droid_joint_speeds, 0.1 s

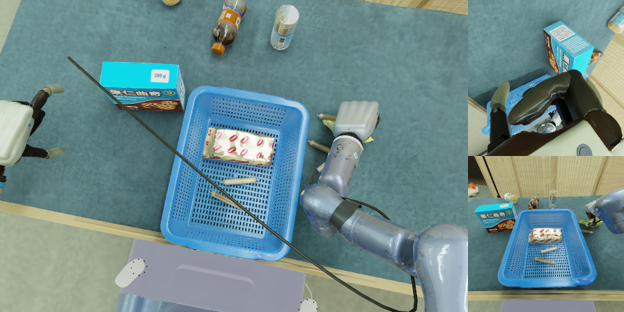R joints 70 -101 11 -65 8 67 -82, 516 -234 39, 0 1 -100, 100 0 0, 56, tips -33 92 120, -48 137 136, -43 83 84, -52 90 63, -65 85 49. L joints -8 -71 -4 -94 87 83 10, 360 367 181, 46 -52 -72, 86 4 52, 106, tips 14 67 141, 28 160 148, 27 82 90, 50 87 92, 55 81 62. Camera 223 10 805, 22 2 -97, 21 -98 3

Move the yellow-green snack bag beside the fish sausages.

[0.01, 0.01, 0.01, 0.00, 0.00, 0.01, 0.00, 0.36, 0.000, 0.000, 0.000, 0.000, 0.000, 0.000, 0.000, 0.000, 0.000, 0.000, 0.000, 0.000, 0.000, 0.000, 0.000, 0.00, 0.00, 0.00, 0.00, 0.00, 0.00, 0.00, 0.00, 0.000, 0.000, 0.000, 0.000, 0.000, 0.000, 0.000, 0.000, 0.000, 0.000, 0.000, 0.000, 0.000, 0.000, 0.000]
